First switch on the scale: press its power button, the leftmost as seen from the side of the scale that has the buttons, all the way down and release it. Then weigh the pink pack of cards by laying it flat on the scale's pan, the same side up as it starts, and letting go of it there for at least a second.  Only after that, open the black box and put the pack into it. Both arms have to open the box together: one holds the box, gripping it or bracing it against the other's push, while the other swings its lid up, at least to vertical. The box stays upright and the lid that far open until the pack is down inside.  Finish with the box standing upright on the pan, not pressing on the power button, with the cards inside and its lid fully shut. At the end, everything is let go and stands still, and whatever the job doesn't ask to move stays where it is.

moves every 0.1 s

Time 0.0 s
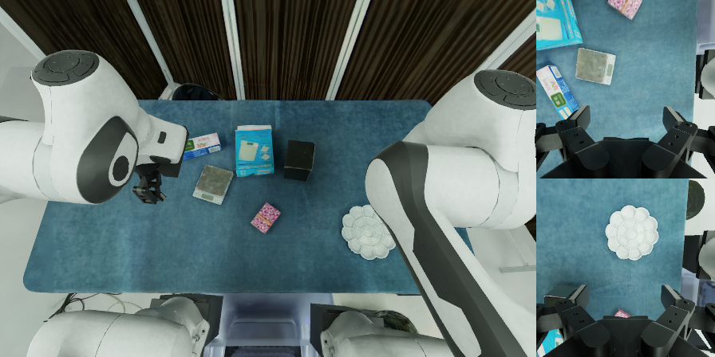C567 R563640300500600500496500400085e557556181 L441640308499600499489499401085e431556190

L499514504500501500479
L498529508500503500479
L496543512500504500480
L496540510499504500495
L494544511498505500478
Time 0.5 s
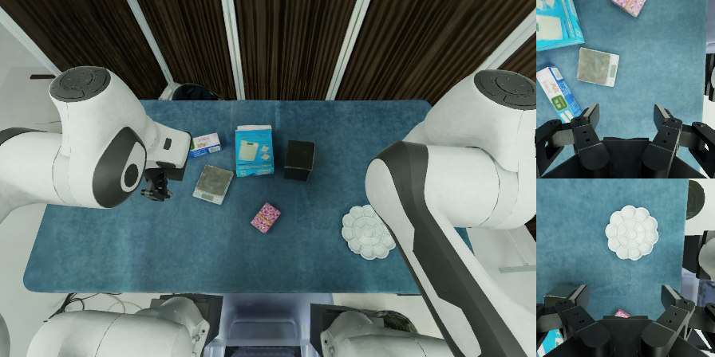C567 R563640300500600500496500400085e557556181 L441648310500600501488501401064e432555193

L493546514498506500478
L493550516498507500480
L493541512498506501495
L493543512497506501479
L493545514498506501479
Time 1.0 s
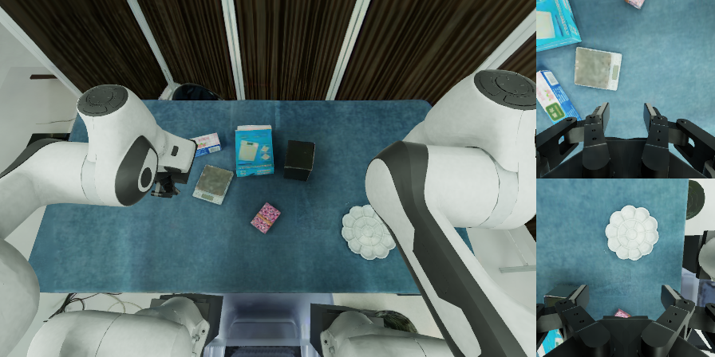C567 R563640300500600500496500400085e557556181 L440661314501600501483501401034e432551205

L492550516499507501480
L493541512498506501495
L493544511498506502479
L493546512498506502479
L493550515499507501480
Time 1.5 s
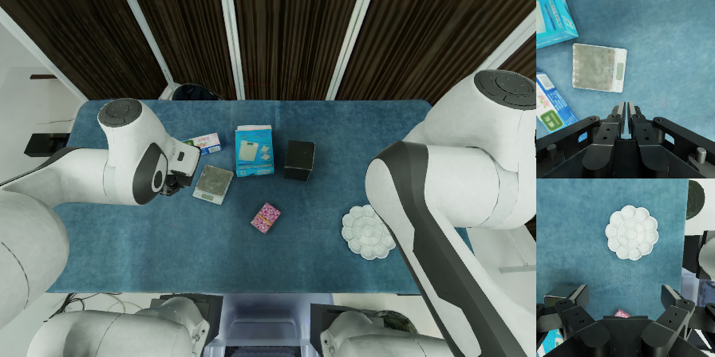C567 R563640300500600500496500400085e557556181 L439675319500600501479501402003e433548219

L494542511498506501495
L494545510498506501500
L495545510498506501500
L496544512499507501500
L496541511498506501499
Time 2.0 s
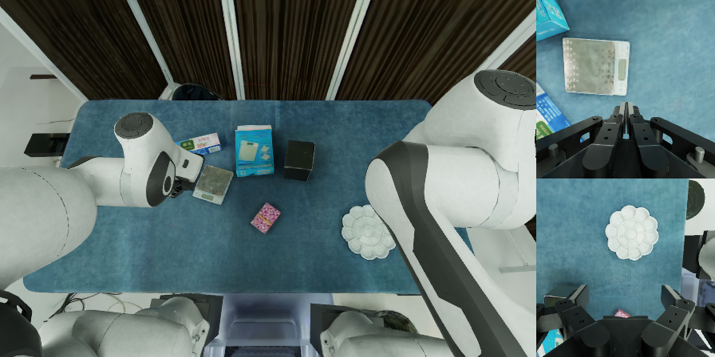C567 R563640300500600500496500400085e557556181 L437688322500600501474501403002e434548234

L497537510498505500499
L498532509498504500499
L499527508499503500499
L500523506
L500520505
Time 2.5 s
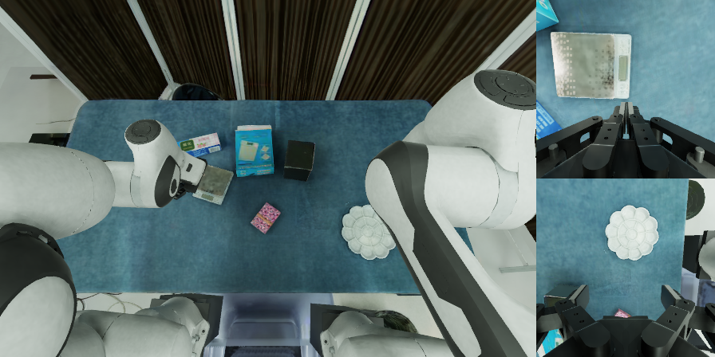C567 R563640300500600500496500400085e557556181 L436697323499600500472500404002e435550245

L500518504
L500518504
L500518504
L500517504
L501514504
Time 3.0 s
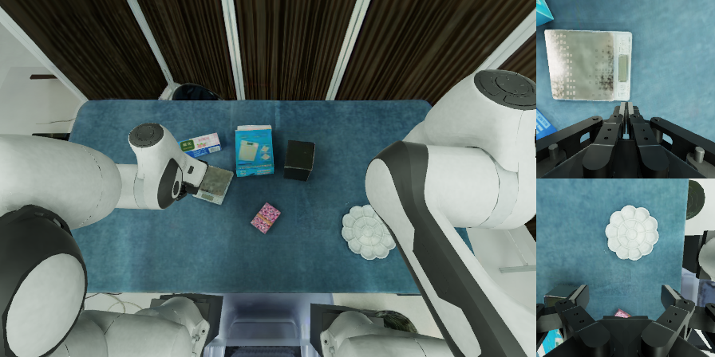C567 R563640300500600500496500400085e557556181 L436700323499600501471500404002e435551249

L501511503
L501509503
L501508503
L501508503
L501508502
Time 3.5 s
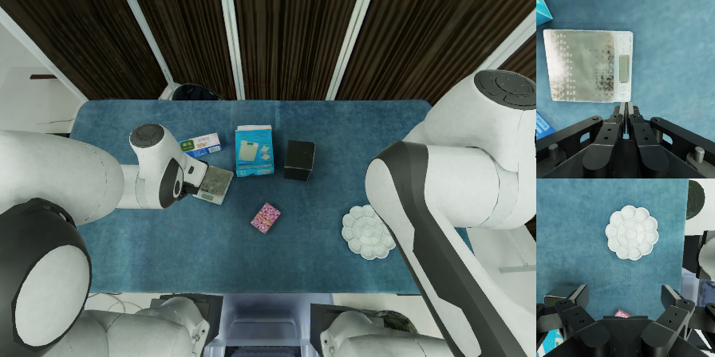C567 R563640300500600500496500400085e557556181 L436702324500600500471500404002e435551251

L500506502
L500504501
hold
hold
L500498500
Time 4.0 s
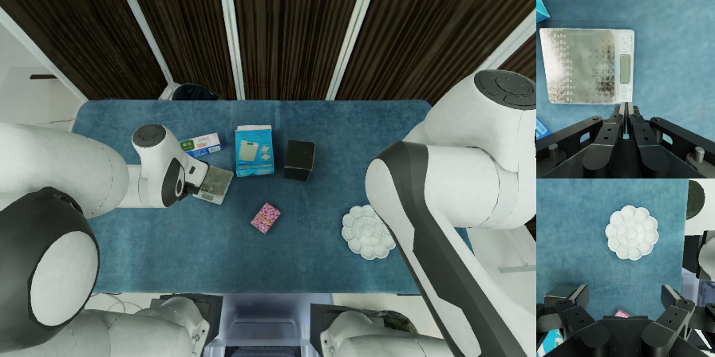C567 R563640300500600500496500400085e557556181 L436703325500600500470500405002e436552253

L500497499
L500498499
L500498499
L500498499
L500498499
L500498499
L500498499
L500498499
L500498499
L500498499
L500498499
L500498499
L500498499
L500498499
L500501499500501500499
L500504499
L500506498
L500509499
L501512499
L501514499
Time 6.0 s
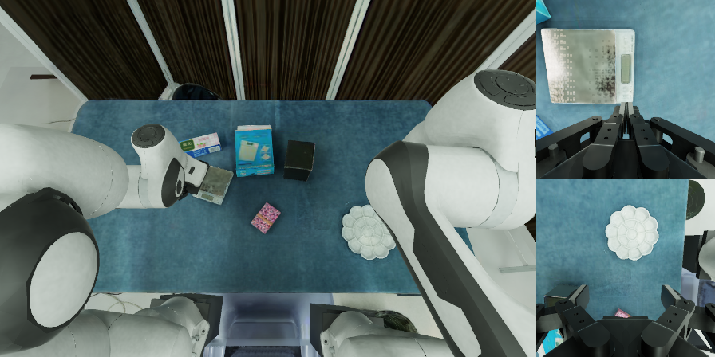C567 R563640300500600500496500400085e557556181 L436703325500600500470500405002e436552253

L501516499
L501519500
L501520500
L501521501
L502522501
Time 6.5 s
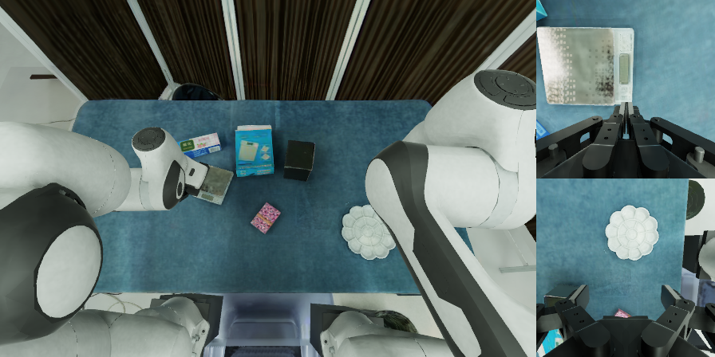C567 R563640300500600500496500400085e557556181 L436705324500600501470501405002e436553255

L502519501
L503517502
L503514502
L503513503
L503512503
L503512503
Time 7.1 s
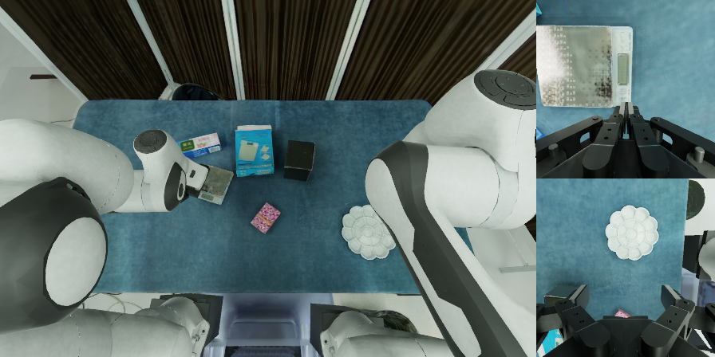C567 R563640300500600500496500400085e557556181 L436707324500600501470501405002e436554257

L503511503
L502509503
L500506503
L499502502
L499501499
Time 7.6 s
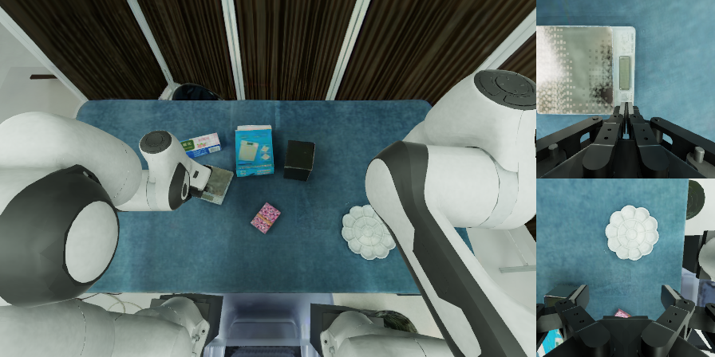C567 R563640300500600500496500400085e557556181 L437711325500600499469499405002e437555261

L499502496
L499501495
L499503493
L498505491
L498505491
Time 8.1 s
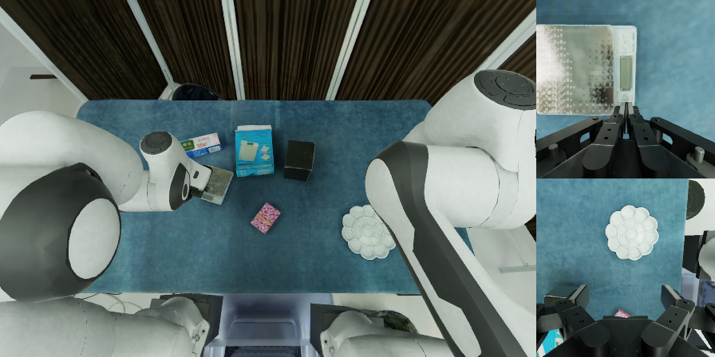C567 R563640300500600500496500400085e557556181 L437711325500600500469500405002e437556262

L500500500
hold
L500499500
L500498499
L500497499
L500497499
L503483498500499500499
L506469496500497500499
L518467492500489500514
L529467486500482500512
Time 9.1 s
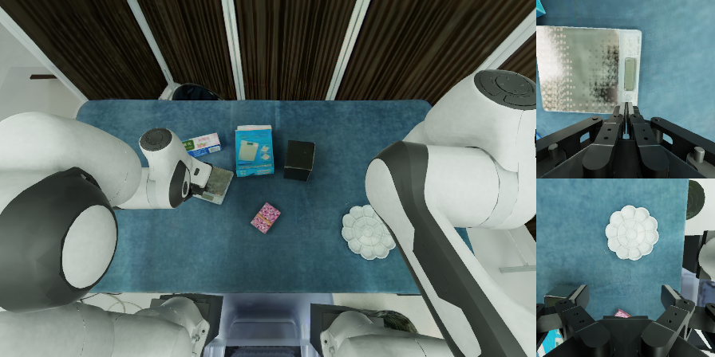C567 R563640300500600500496500400085e557556181 L439708326500600500475500403008e437555260

L539472480500477500526
L543478474500476501514
L542483471500475501527
L540484470500475501515
L537484471500474502527
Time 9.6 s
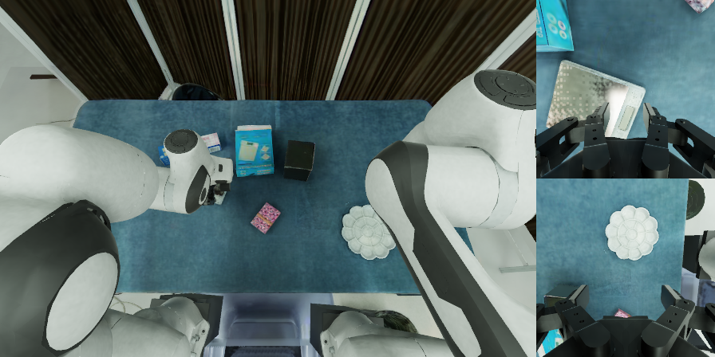C567 R563640300500600500496500400085e557556181 L456705321501600500506499400041e441553254

L536484472500474502515
L536483473500474502527
L535483473500475502515
L534483473500475502527
L533484473501474502515
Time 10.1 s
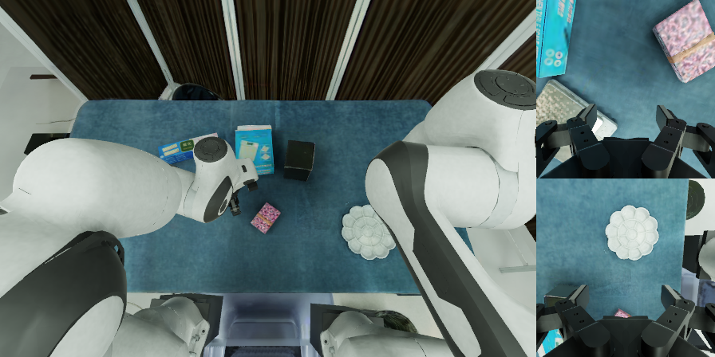C567 R563640300500600500496500400085e557556181 L472704315502600499538498407076e445552251

L533484474501474502513
L533484475501474502500
L532484475501474502500
L531484477500475503500
L520485483500482503500
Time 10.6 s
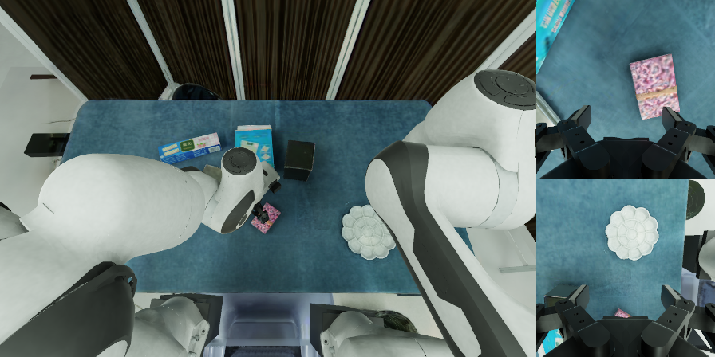C567 R563640300500600500496500400085e557556181 L488703308502600499565498424083e448552248

L517485487501484503500
L513486489501485503500
L511487489501485503500
L509488490501488503500
L504493492501492503500
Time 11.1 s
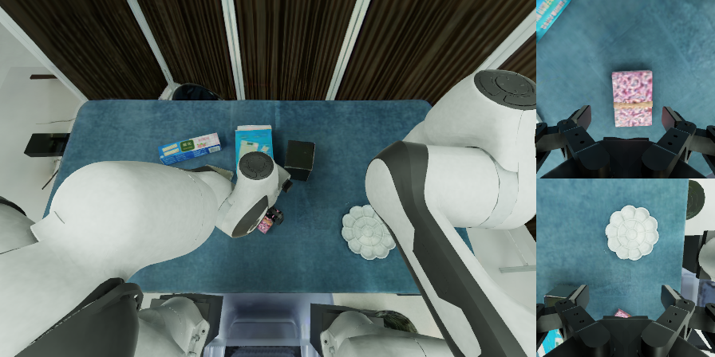C567 R563640300500600500496500400085e557556181 L496701305502600498577497437083e449552247

L500496494501494503500
L497500495501496503500
L497503496501497503500
L497506496501498503500
L498508496501498503500
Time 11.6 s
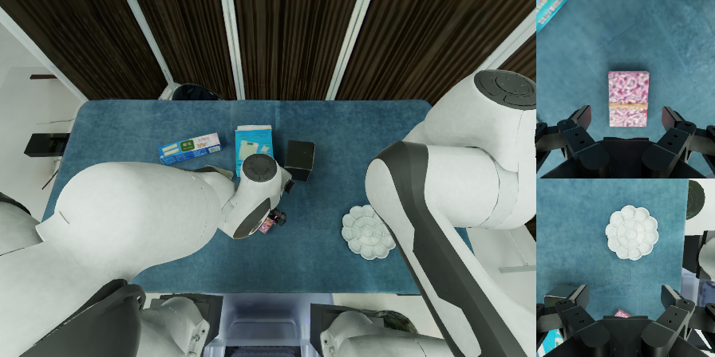C567 R563640300500600500496500400085e557556181 L497702304502600498580497440083e450552248

L499507497502498503500
L499505498502498502500
L498502499
L497500500
L496498500
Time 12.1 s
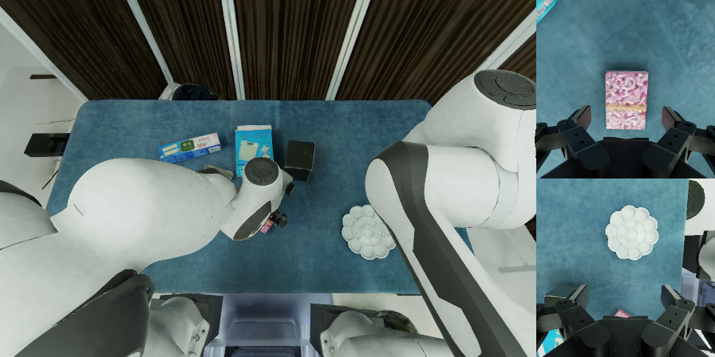C567 R563640300500600500496500400085e557556181 L497704303502600498581498441083e451553249

L496498500
L496498500
L497498500
L497498499
L497498499
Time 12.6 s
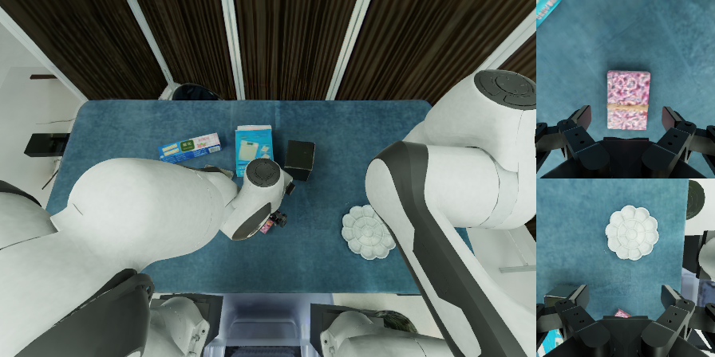C567 R563640300500600500496500400085e557556181 L497704304500600500581500442083e451553249

L498498499
L498498499
L498498498
L498498498
L499498498
L499498499
L499497499
L499497500
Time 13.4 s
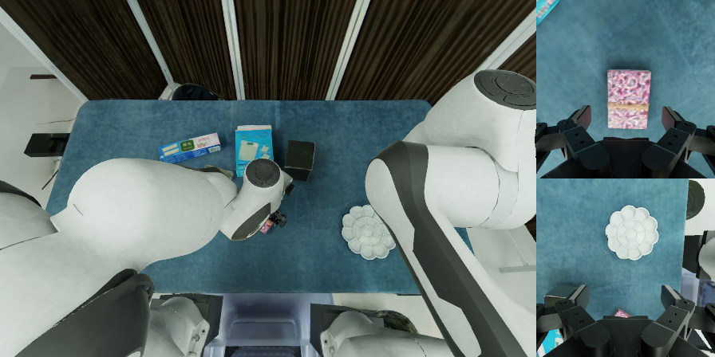C567 R563640300500600500496500400085e557556181 L497704303500600500581500442083e451553249

L499497500
L499498500
hold
hold
hold
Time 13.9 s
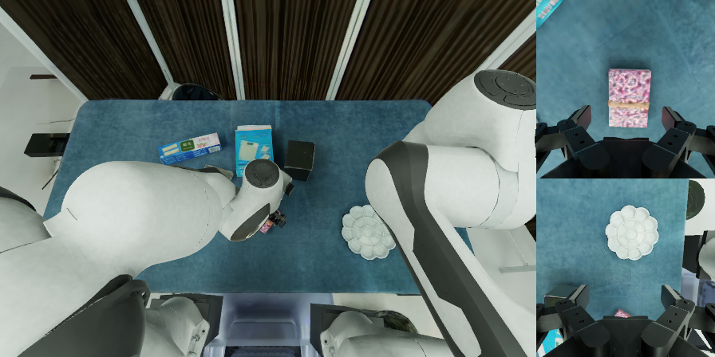C567 R563640300500600500496500400085e557556181 L496703303500600500581500442083e451552249

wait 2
L503508501499501500500
L505516501
L506524502499502500500
L507532502
L506538502
L506542502
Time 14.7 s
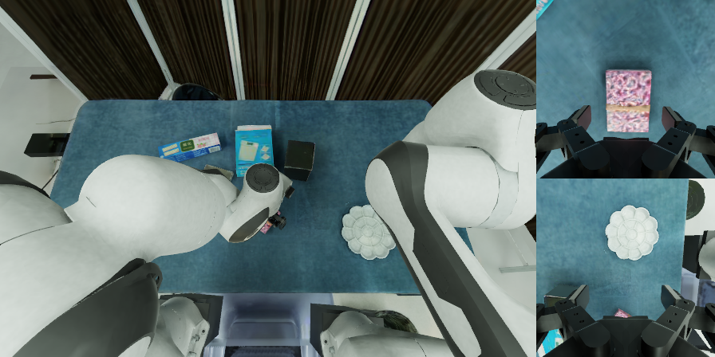C567 R563640300500600500496500400085e557556181 L496708303500600501580501440083e452554252

L506535503
L507526505
L508518506
L508512507
L507510507499500500460
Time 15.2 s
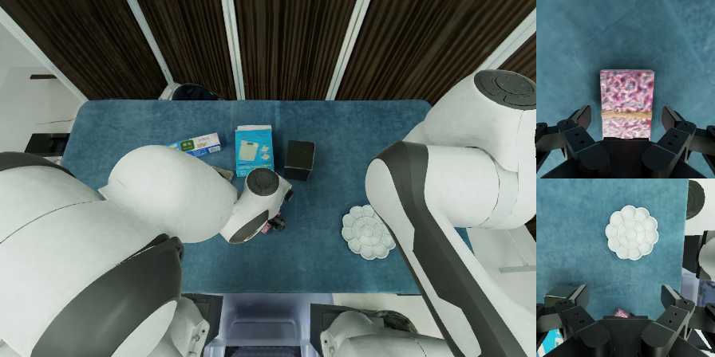C567 R563640300500600500496500400085e557556181 L497713303500600500580500440082e455556257

L506510506499500500460
L505511504499500501460
L503510503499500501460
L500500500500500500500
hold
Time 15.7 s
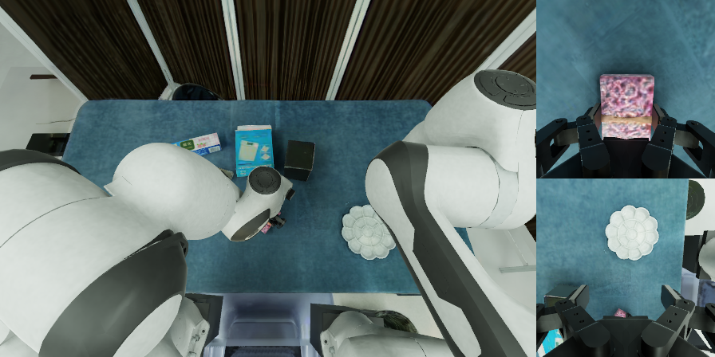C567 R563640300500600500496500400085e557556181 L498713304500600500580500440056e456557258

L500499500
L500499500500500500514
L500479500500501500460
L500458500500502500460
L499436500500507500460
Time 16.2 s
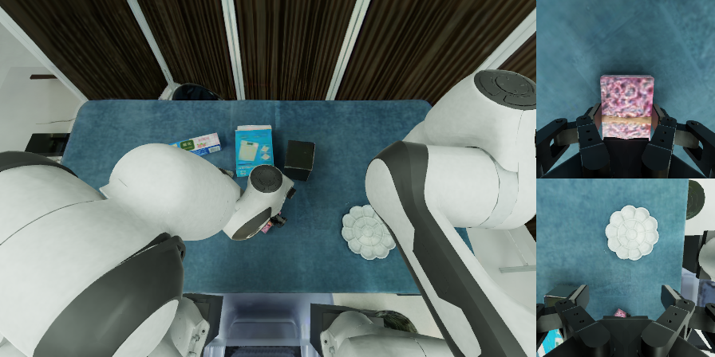C567 R563640300500600500496500400085e557556181 L498711304499600500580500440056e454556255

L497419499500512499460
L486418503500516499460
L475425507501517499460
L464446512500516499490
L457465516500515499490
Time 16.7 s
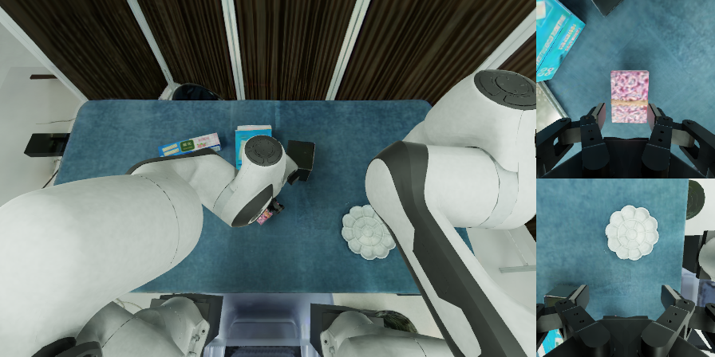C567 R563640300500600500496500400085e557556181 L494687310499600502567502426046e444549238

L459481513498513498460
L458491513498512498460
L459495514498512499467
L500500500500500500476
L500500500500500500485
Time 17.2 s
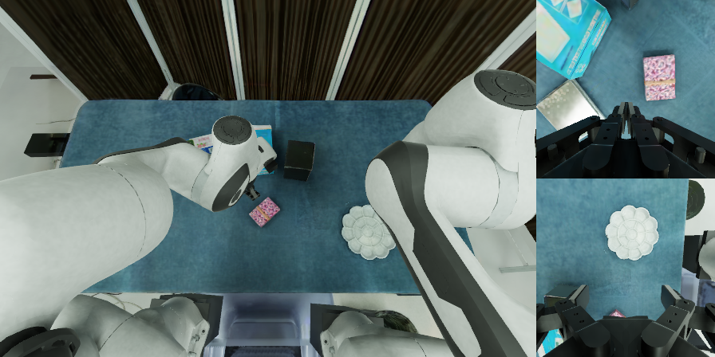C567 R563640300500600500496500400085e557556181 L483685317499600502560502420003e441548236

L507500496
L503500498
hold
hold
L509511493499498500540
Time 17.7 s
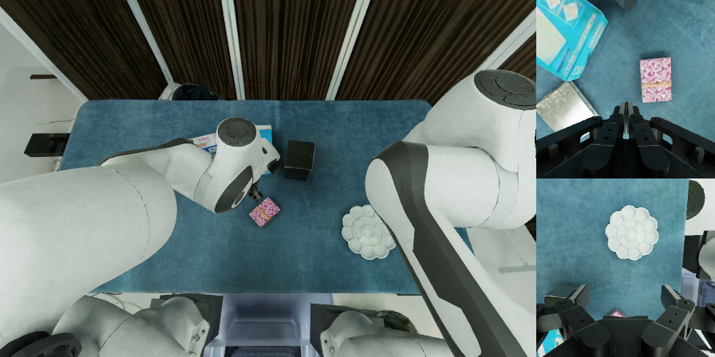C567 R563640300500600500496500400085e557556181 L484685317499600502560502420002e442549237

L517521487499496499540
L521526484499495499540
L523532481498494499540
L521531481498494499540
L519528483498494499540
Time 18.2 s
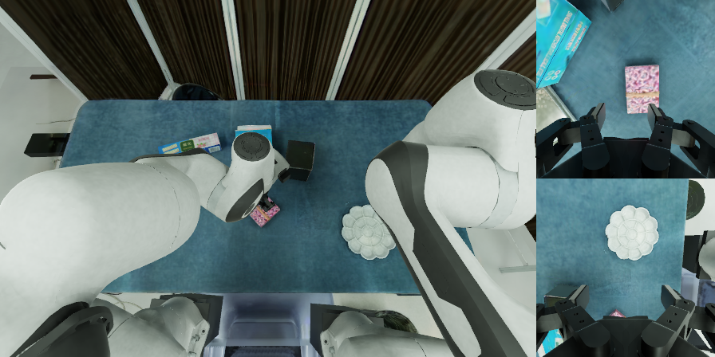C567 R563640300500600500496500400085e557556181 L492693312499600501564501424057e446550242

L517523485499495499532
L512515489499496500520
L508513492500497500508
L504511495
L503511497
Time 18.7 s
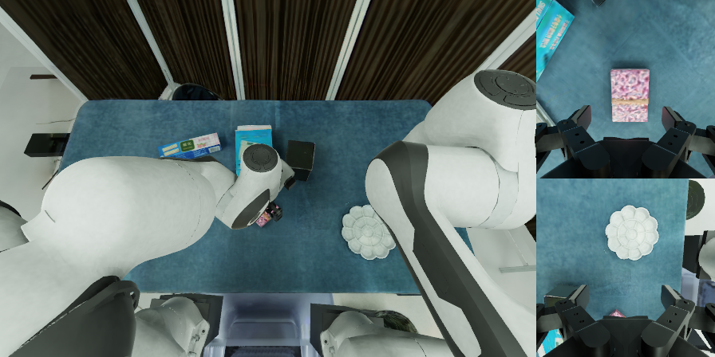C567 R563640300500600500496500400085e557556181 L495699309500600500567500426083e449552248

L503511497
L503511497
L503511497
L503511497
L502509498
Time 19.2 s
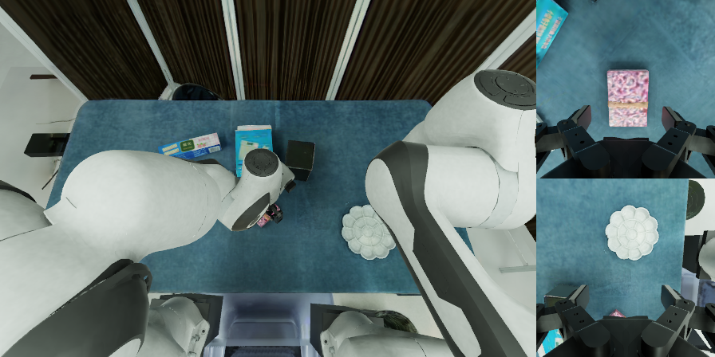C567 R563640300500600500496500400085e557556181 L496703309500600500568500426083e450553251

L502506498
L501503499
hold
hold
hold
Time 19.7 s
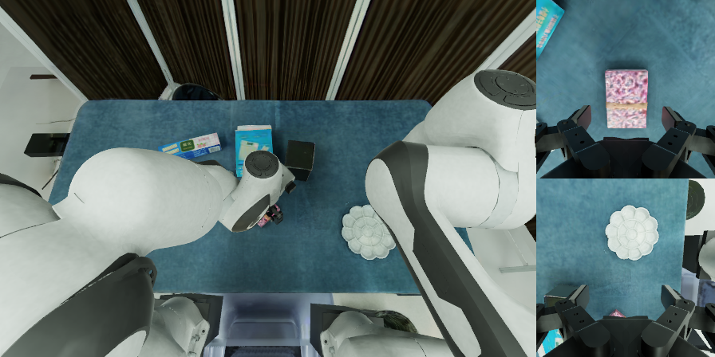C567 R563640300500600500496500400085e557556181 L496704308500600500568500426083e451553252

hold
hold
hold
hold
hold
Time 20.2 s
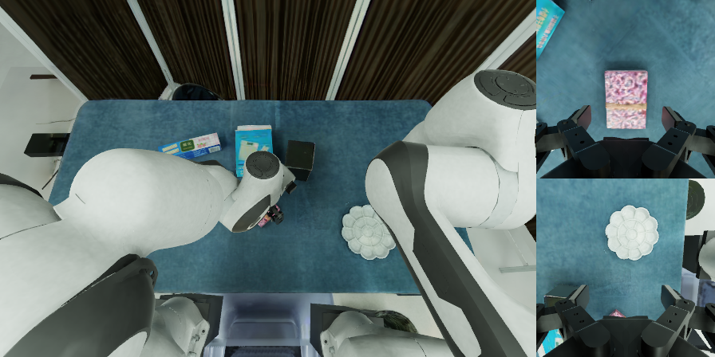C567 R563640300500600500496500400085e557556181 L496704308500600500568500427083e451553252

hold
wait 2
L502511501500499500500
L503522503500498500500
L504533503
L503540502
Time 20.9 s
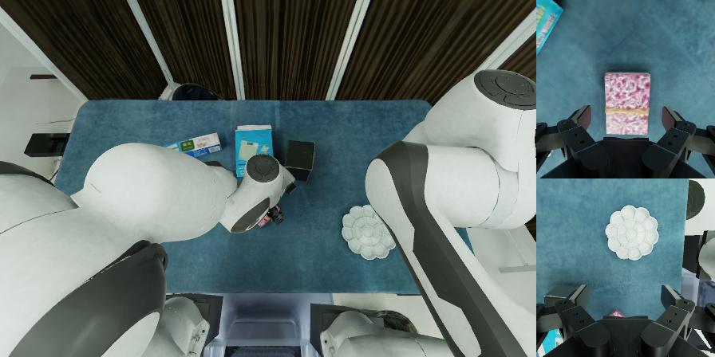C567 R563640300500600500496500400085e557556181 L496708309500600501569501427083e453555255

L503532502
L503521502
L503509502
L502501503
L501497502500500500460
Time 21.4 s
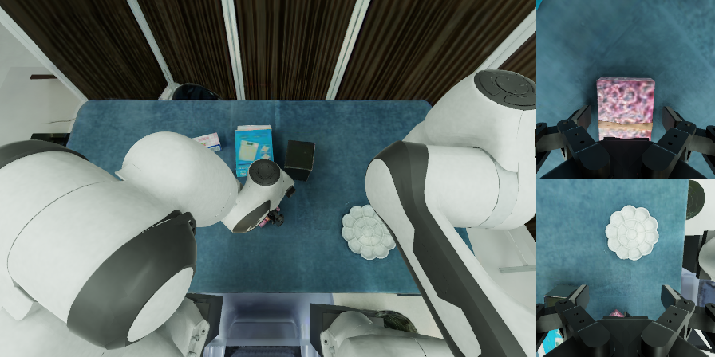C567 R563640300500600500496500400085e557556181 L497716309500600500569500428082e457559262

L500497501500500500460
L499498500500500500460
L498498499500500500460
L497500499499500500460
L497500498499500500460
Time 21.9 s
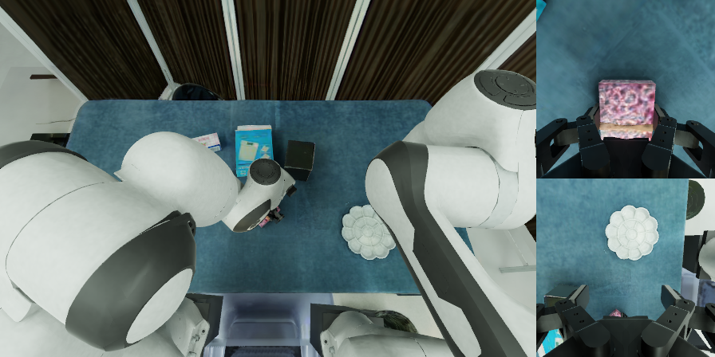C567 R563640300500600500496500400085e557556181 L498715310500600500569500428056e457559262

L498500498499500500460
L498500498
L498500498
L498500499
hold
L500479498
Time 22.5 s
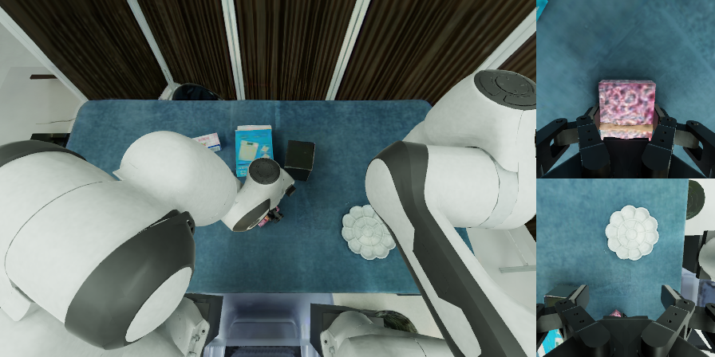C567 R563640300500600500496500400085e557556181 L497715310500600500569500428056e456559261

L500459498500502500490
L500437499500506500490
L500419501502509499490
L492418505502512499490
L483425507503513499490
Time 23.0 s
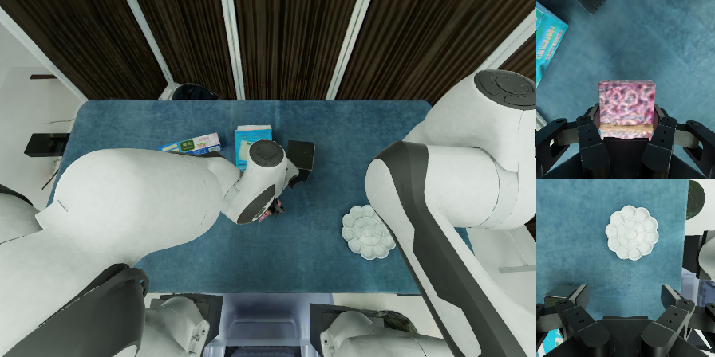C567 R563640300500600500496500400085e557556181 L497697311499600498563499422056e449552248

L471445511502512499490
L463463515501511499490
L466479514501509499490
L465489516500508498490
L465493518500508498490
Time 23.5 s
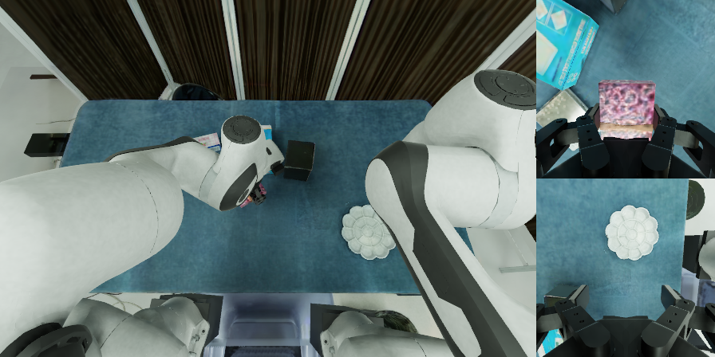C567 R563640300500600500496500400085e557556181 L485685317499600500552500415056e442549238

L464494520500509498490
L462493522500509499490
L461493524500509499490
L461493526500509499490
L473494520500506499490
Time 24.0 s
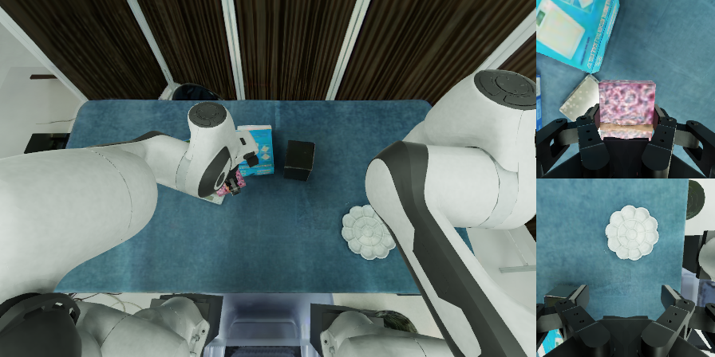C567 R563640300500600500496500400085e557556181 L469685325499600499543500410056e440549239

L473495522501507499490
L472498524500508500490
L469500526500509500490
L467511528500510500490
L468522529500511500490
